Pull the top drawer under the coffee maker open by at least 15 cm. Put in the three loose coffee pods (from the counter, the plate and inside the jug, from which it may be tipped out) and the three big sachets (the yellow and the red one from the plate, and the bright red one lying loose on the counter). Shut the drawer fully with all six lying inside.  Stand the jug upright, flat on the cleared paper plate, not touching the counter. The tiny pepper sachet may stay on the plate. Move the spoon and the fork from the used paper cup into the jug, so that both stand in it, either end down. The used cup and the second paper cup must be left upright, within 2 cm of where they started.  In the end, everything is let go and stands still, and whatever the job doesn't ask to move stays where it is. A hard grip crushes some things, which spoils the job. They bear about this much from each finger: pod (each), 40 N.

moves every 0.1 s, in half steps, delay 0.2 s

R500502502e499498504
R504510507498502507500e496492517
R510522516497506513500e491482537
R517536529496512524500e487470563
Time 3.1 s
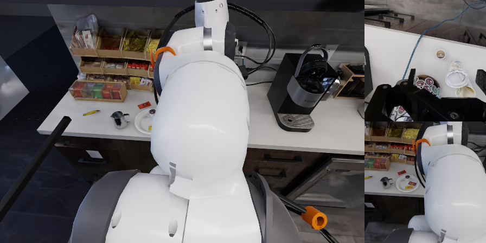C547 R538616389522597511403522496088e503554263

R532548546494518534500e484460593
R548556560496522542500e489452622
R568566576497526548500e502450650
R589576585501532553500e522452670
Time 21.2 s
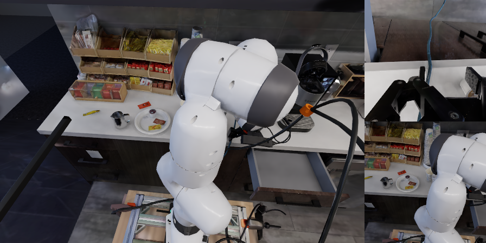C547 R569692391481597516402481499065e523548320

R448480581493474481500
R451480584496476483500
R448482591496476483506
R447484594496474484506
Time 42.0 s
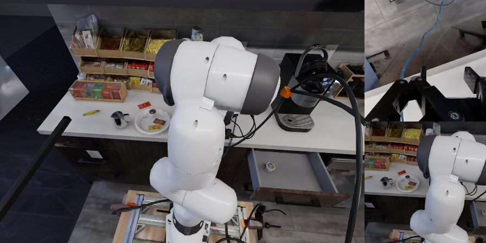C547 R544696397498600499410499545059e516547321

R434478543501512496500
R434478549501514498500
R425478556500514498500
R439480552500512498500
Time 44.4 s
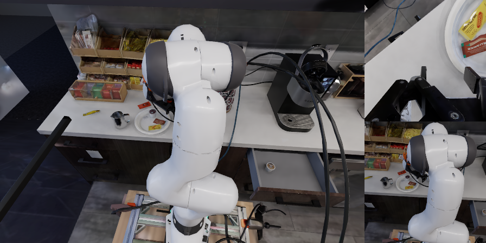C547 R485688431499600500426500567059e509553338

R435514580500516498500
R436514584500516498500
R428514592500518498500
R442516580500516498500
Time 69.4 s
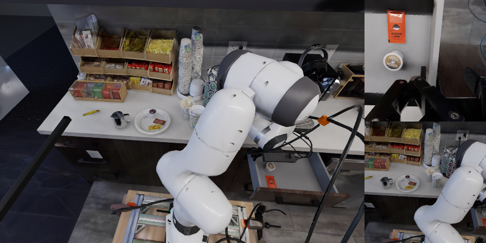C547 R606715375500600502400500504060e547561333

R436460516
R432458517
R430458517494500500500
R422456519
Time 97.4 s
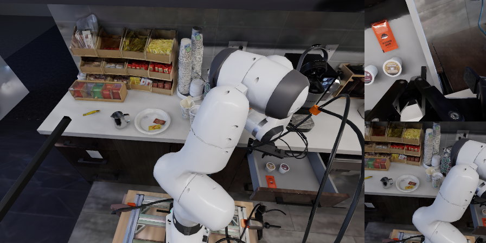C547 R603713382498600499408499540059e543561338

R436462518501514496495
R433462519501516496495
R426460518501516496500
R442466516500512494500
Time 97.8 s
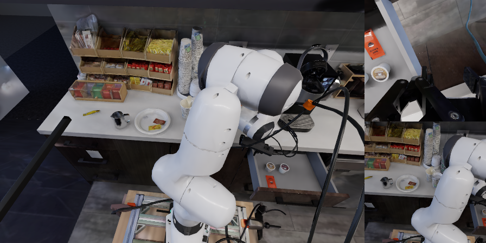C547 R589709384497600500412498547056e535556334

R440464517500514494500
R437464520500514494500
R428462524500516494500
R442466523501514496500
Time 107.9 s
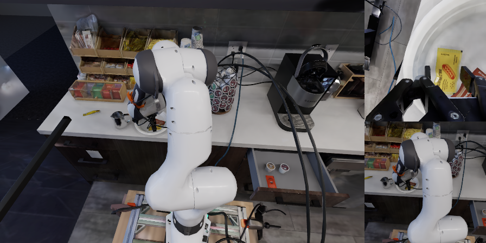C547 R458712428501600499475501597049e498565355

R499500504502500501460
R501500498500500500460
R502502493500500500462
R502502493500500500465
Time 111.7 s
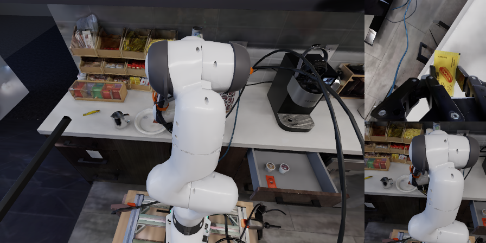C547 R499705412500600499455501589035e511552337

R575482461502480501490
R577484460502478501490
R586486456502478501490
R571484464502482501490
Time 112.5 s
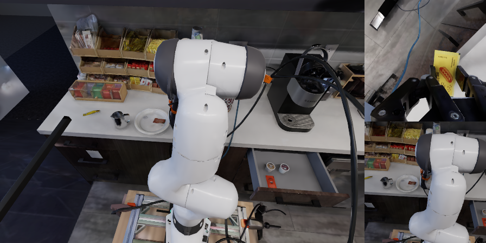C547 R522706402500600499440501580035e516550332

R573486463502482500490
R575486463502480500490
R584488458502480501490
R572488466502482501490
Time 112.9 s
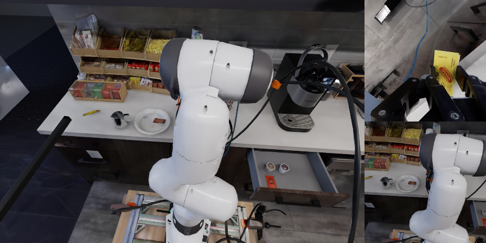C547 R533707397500600499434501575035e518550331

R576488465502482501490
R576490465502482501490
R583494463502480501490
R568494469502482501490
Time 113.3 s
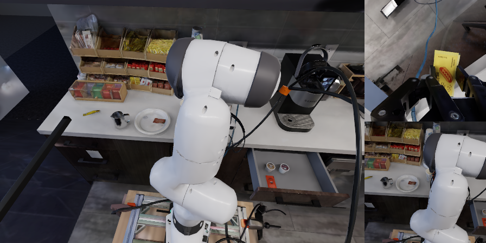C547 R544708392500600499429501570035e521550329

R573498470502482501490
R575502469502482501490
R584506467502480501490
R572506474502482501490
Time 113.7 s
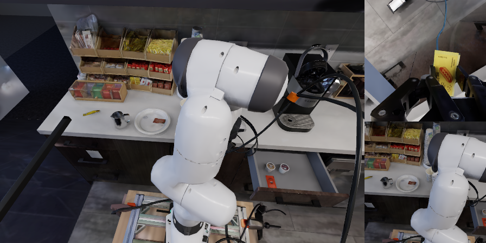C547 R554708387500600499424501566035e524550328

R577508479502482501490
R582510482502480501490
R592512481502480501490
R579510485503482503490
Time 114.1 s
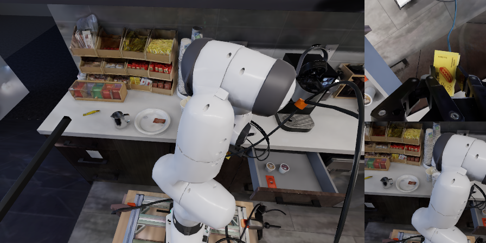C547 R565709381501600499419501559035e528551328

R581512484503482503490
R585514485503480503490
R593516483502478501490
R578514489502482501490
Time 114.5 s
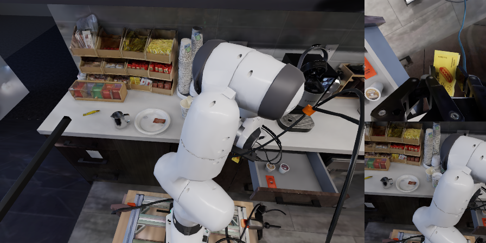C547 R576712377500600499415501553035e533553329

R582516488502484501490
R585518487502482501490
R595520485502480501490
R582516488502484501490
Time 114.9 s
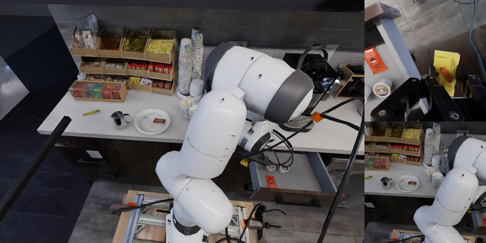C547 R586714374501600499412501547035e539555330

R583518488503482503490
R586520489503482503490
R594522487503480503490
R579518493501484504490
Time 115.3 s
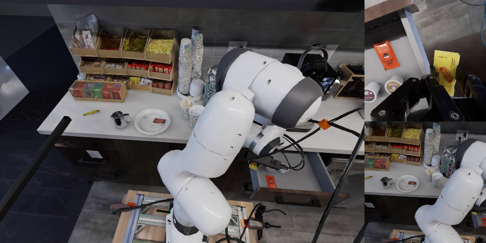C547 R597717370501600499409502541035e545559331

R579520493501482504490
R581522494501482506490
R590524490501480506490
R578520491501482506490
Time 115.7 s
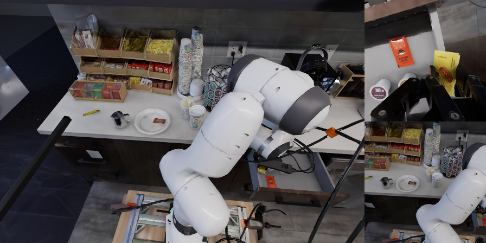C547 R610721367502600499406502534035e553564331

R581522492501482506490
R583524494501480506490
R592528496501478506490
R578522499501482506490
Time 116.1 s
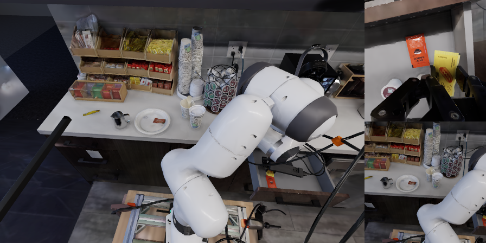C547 R621725364502600499404502528035e560569331

R580526499503482505490
R584530500503480505490
R592532498503478505490
R578526499503480503490
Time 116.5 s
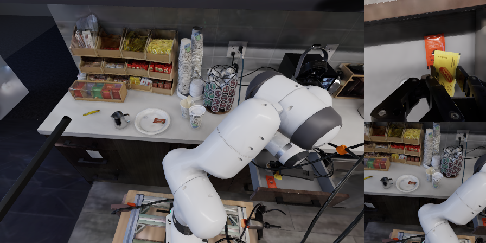C547 R631729362502600498402502521035e566575330

R572538501503482503490
R567548504503482505490
R557546506503484505490
R548552509503488505490
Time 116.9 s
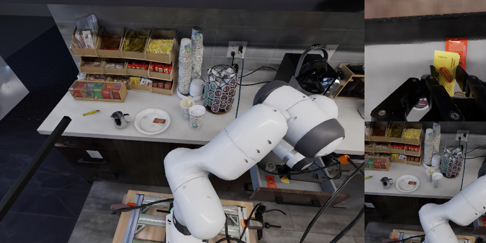C547 R642735360502600498401502514035e572583330

R535550510503490505490
R527544510503492505490
R523532511505494505490
R521524509505494503490
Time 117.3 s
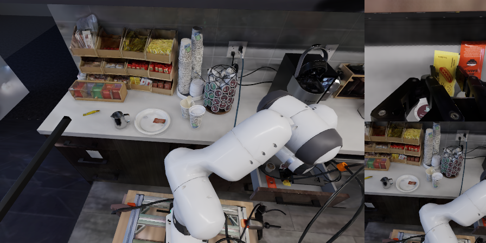C547 R646744359501600498401502510035e577591330

R521516509505494503490
R519512510505494503490
R517506510505494503490
R516506508504496501490
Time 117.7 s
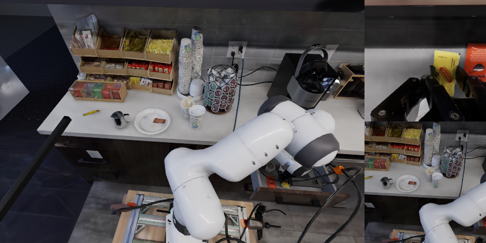C547 R647749359500600497400501510035e579596331

R515508509504496501490
R515508509504496501490
R516506508506496500490
R517500510506496500490
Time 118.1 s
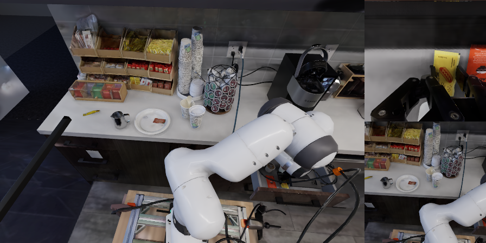C547 R647752359500600497400500510035e580598331

R517496510506496500490
R517492510506496500490
R517490510506496500490
R517490510506496500515
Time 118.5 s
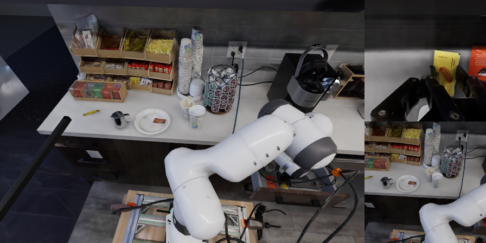C547 R647753359500600497400500510035e580599331

R515492509504496501515
R508494506504498501515
R501498504502498501510
R494500501
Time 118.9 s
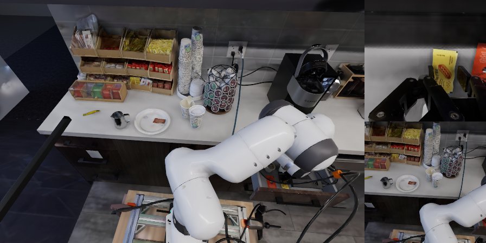C547 R649752360501600499400501508045e581599330

R494502501
R494502501
R496500501
hold
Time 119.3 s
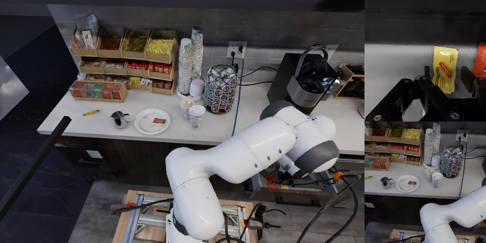C547 R650752361501600500400501507050e581600329

hold
hold
hold
hold
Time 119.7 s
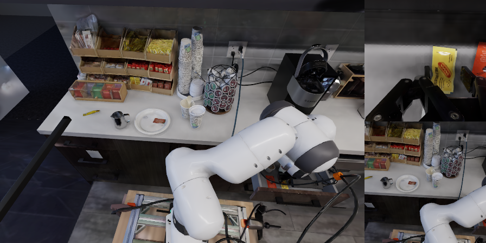C547 R649752361500600500400500507050e581599329

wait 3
R498472499
R498446499
R476408504498496500500
R451378510498492500500
R421382513498488500500
R399398515499484502500
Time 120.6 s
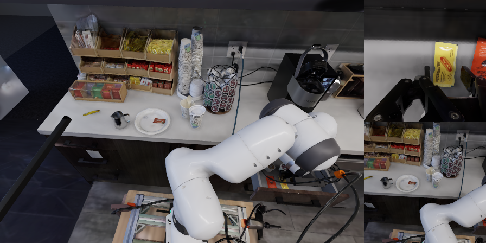C547 R650747362500600500400500506050e579596330

R386420512499482502500
R404446503499486502500
R407452500500486500500
R412452503500484498500
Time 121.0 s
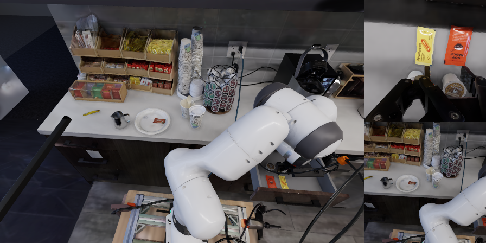C547 R642735366500600500400500500050e573584330

R407446509501482496500
R423452507501486496500
R422450509501484496500
R420448510500482494500
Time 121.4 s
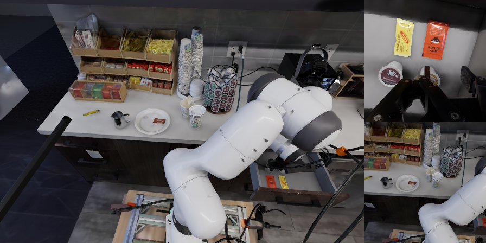C547 R629729369497600499400497492050e566576331

R412446512500480494500
R427454506500484494500
R423450507500482494500
R421450507502480493500
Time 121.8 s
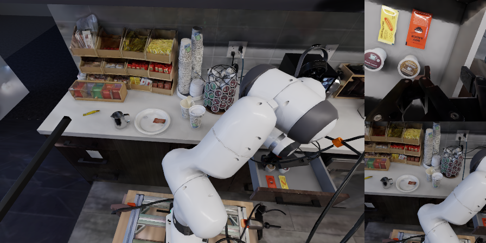C547 R618724373497600499401497484050e560570331

R414446509502478493500
R429454505502482493500
R427452506500480494500
R426450508500480492500
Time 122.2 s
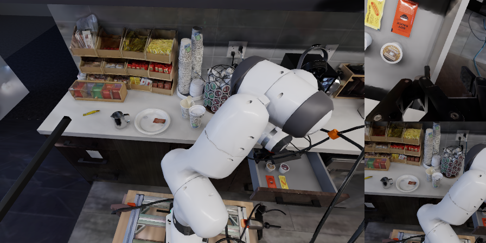C547 R607718376497600499403497476050e554564330

R416448511500476494500
R429456505500482494500
R427454506500480494500
R425452504500478494500
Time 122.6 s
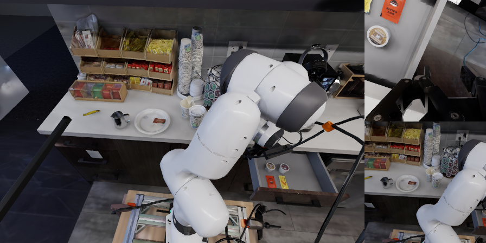C547 R597713380497600499406497467050e547559329

R415450507500476494500
R431456503500480494500
R426454502500482494500
R424452502499482496500
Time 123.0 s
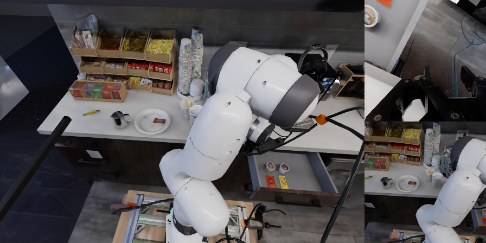C547 R588709383498600500409498459050e541555328

R415450507499480496500
R431456503499484496500
R427456504501486496500
R425456504501490496500
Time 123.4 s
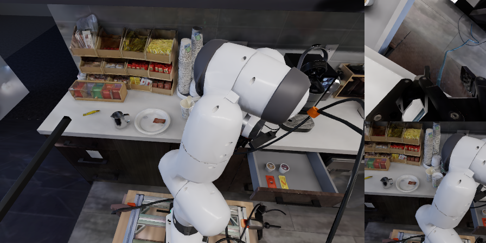C547 R576704387498600499414498449050e532551326

R415454507501490496500
R433460502499492496500
R431458503499492496500
R429458505501492496500
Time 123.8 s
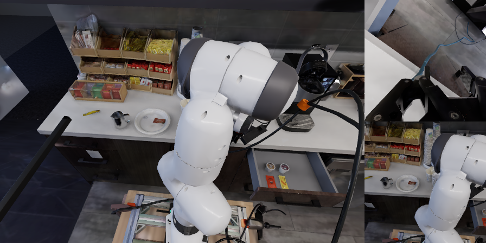C547 R567700390498600500417498445050e526549324

R420456510501492496500
R433464504501494496500
R433464504501492496500
R431464505500492494500
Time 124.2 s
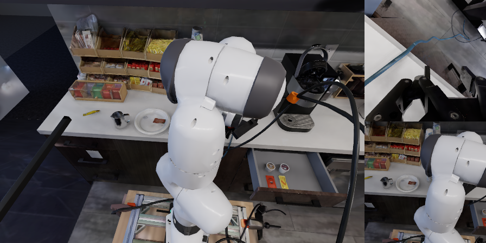C547 R554694394498600500421498439050e518547321

R422462509500492494500
R437468503500494494500
R434468506500494494500
R432470507500494494500
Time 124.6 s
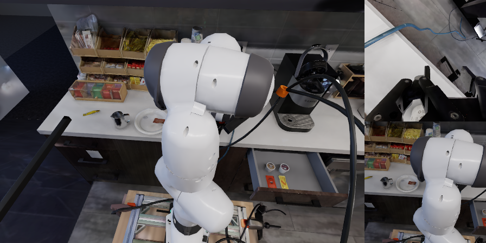C547 R543690397498600500425498434050e512546318

R423470513501492496500
R438474509501496496500
R437476513500494494505
R437476520500494494505
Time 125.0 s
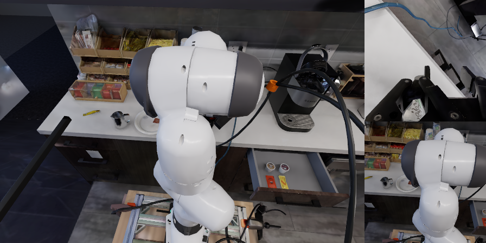C547 R534687400498600499429498429050e508545316

R427476529501492496500
R440480525501494496500
R439482529501494496500
R436486534501494496500
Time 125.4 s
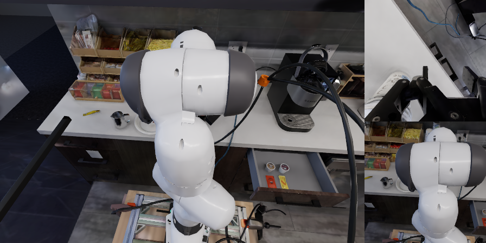C547 R521684404498600499435499424055e504545314

R428488541501492496500
R441494535499494496500
R442500539499494496500
R441504544499492496500
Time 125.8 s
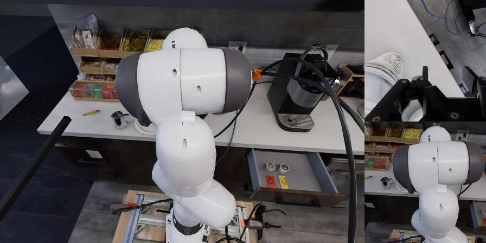C547 R511682408499600500440499420055e503545315

R432508552499490496500
R445508545500492498500
R442510549500492498500
R441512552500490498500
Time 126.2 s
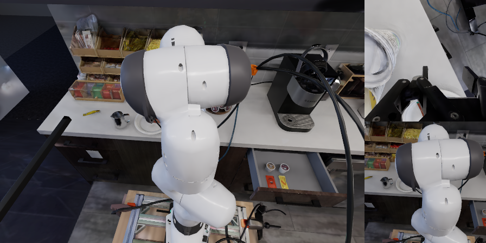C547 R501682413499600500446500416055e504546319

R432514560499488496500
R443514551500490498500
R439518554500490498500
R438520559500490498500
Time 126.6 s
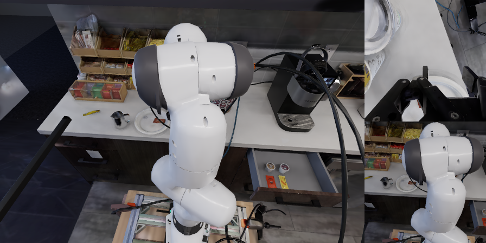C547 R491683420499600500453500412055e508548325

R432522564500488498500
R444520555500492498500
R443522560500492498500
R444526563501490498500
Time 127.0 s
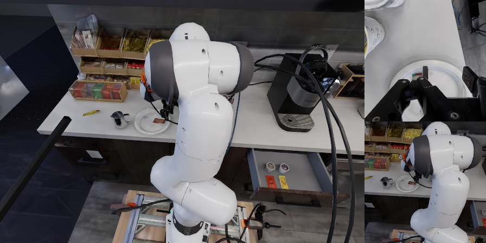C547 R482684426499600500461499408055e511551334

R439528571501488498500
R451526560501492498500
R458534556501494498500
R467538551501496498500
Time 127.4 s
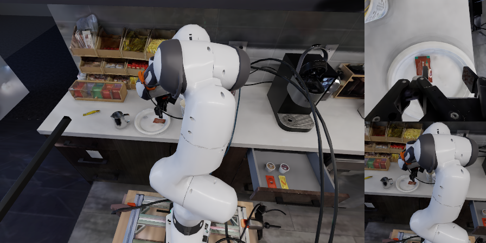C547 R472687433499600499468499405055e514556343

R472540546501496496500
R475538541
R479532538503500495500
R485526532
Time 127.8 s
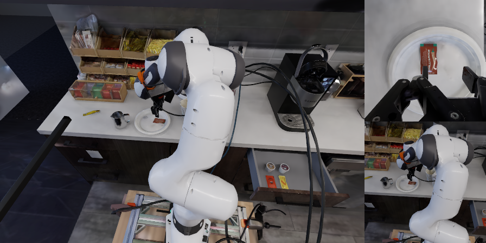C547 R467691438498600498473498404055e514561351

R494522526505502495500
R499522521505504495500
R502522518505504495500
R504524516505504495500
